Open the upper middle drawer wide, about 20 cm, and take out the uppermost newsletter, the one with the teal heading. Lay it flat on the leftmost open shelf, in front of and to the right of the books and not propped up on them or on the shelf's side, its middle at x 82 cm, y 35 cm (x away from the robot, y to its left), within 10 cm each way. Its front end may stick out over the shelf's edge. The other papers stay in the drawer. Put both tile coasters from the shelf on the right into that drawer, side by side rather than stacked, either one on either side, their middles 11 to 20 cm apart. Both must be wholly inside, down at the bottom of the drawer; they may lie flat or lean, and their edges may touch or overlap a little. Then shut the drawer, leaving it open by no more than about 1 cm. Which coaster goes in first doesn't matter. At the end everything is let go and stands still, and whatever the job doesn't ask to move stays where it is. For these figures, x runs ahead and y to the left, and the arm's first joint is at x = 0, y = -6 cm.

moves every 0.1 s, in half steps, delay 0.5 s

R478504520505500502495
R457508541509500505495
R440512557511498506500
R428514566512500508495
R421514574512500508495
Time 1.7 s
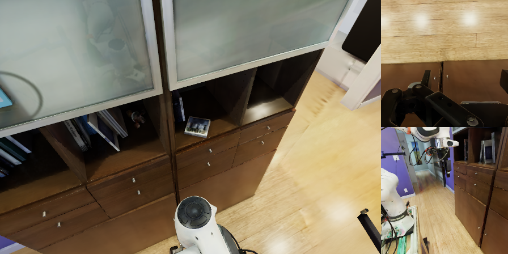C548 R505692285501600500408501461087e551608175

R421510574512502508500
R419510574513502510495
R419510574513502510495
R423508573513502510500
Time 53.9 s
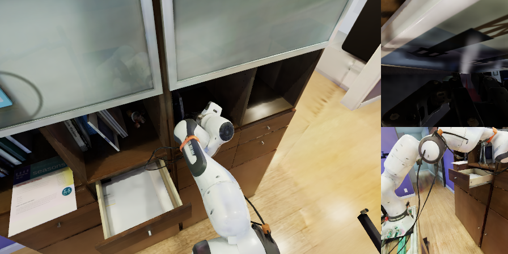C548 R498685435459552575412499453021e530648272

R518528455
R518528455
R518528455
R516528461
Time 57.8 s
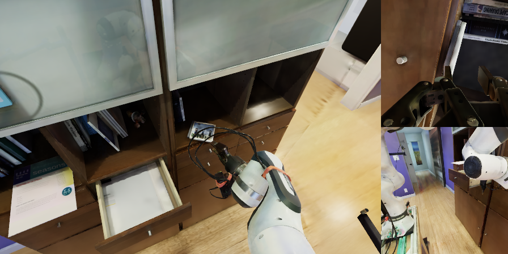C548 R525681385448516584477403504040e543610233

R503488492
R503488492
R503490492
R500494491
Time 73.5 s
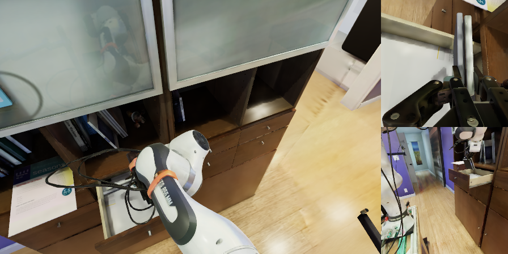C548 R445673336428569500459457580020e533608225

R503498503
hold
R503502497
R500500496
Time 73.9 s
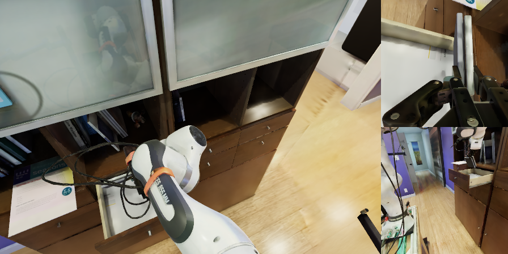C548 R443669340428569503462456581020e532608226

R500500496
R500500496
R500500496
R501500497
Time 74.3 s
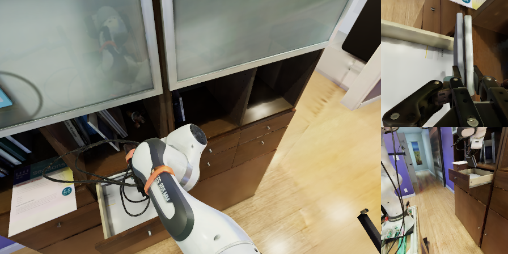C548 R444669342428569504463456582020e532608227

R503500497
R503500497
R501500497
R500500496
R500500496
R500500496
R500500496
R499528503
R495556509
R492578517
R487590525
R486568523
R484560524
R485550522
R485546522
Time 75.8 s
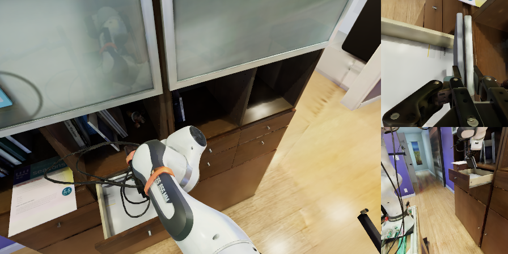C548 R444672341428570504462457582020e532609228

R487534516
R489530516
R488526514
R488524514
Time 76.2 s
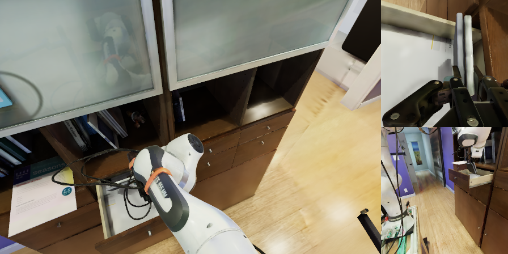C548 R443684343429570503462458582020e531611232

R490520511
R490518511
R490518511
R490518511
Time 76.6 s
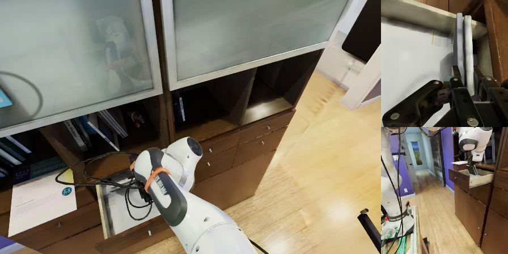C548 R442689345429570503462458582020e530612235

R490518511
R490514511
R491510508
R491506508
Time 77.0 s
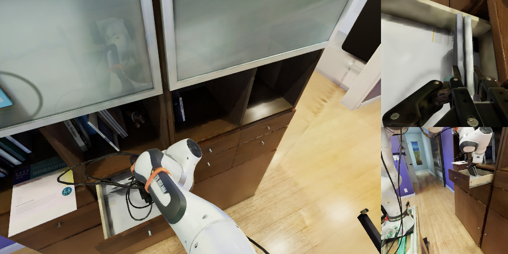C548 R442692346429570503462458582020e530613237

R491506508
R491506508
R491506508
R492506508
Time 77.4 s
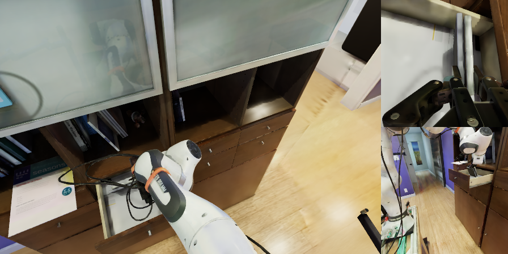C548 R442694346429570504462457582020e530613238

R493506505
R494506502
R494504502
R496504500
R497504499
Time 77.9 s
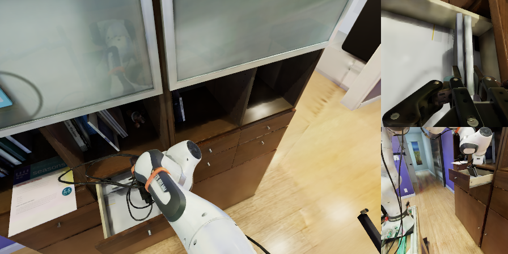C548 R441694347428569504463456582020e530614238

R499504498
R499504498
R501504497
R501504497
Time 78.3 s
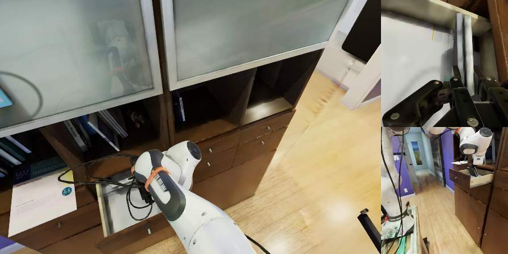C548 R441694347428569505463455581020e529614238

R501504497
R500504496
R500504496
R502504495
R505512491497498499516
R510520487497498499516
R508530483497498499524
R508534483499498498517
R508526488502500499515
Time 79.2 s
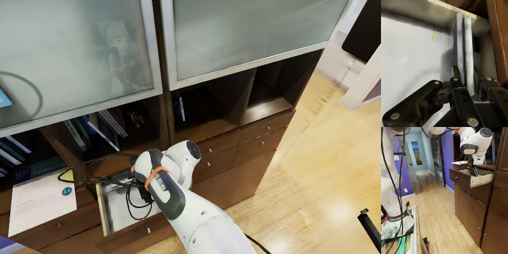C548 R440694348427569505463455581020e529614239

R507518491504500500507
R508516494507502501512
R509518496508502499506
R513522494508504499509
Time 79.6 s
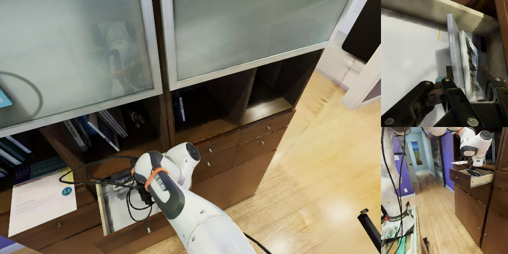C548 R440699346428569502462457582040e529615240

R513522494506504499500
R517522493506504499505
R521520493508504499500
R525514492507502497500
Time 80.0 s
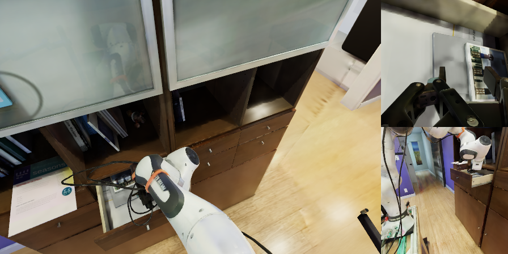C548 R439704344427569500461458582055e529616242

R528506488507502497500
R528498490507502497500
R528494490508504499500
R530490489508504499500
